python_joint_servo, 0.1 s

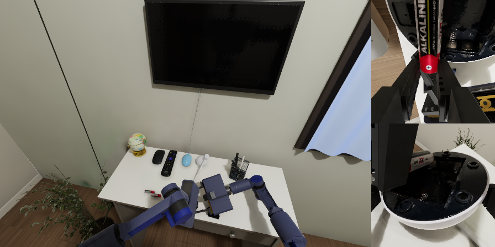R joints -70 90 89 -53 69 90 -137, 459 -56 46, -12 93 -35, 85 27 44, 80. L joints 55 107 -30 -71 -16 78 -137, 421 -56 56, 28 -32 -91, 90 -23 36, 13. Base. Camera 40 -3 783, 80 -2 -60, -2 -100 1
right.servo_j([-1.230, 1.569, 1.548, -0.922, 1.213, 1.564, -2.388])
right.gripper.move(0.080)
left.servo_j([0.965, 1.869, -0.530, -1.237, -0.274, 1.362, -2.386])
left.gripper.move(0.013)
base.move(0.000, 0.000, 0.000)

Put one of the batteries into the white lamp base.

right.gripper.move(0.066)
left.servo_j([0.959, 1.878, -0.519, -1.207, -0.258, 1.355, -2.400])
left.gripper.move(0.000)
